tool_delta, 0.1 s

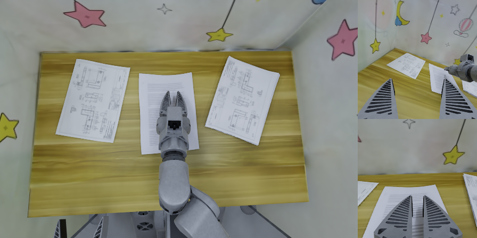R 7 580 169, 0 54 84, 100 1 0, 27. L -218 463 -193, -4 37 93, 94 -31 16, 119. Base. Camera 637, 5 99 15, 100 -5 0

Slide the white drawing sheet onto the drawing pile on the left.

R507550510493500504501 L500500500 B500500500
